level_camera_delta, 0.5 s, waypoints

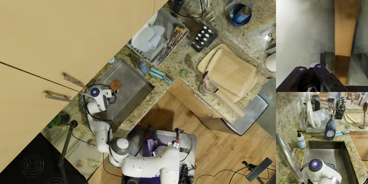R -309 1491 149, 1 100 -1, -82 1 57, 56. Camera 1504, -1 99 13, 100 1 0

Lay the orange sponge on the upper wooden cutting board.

R500499501501500500457
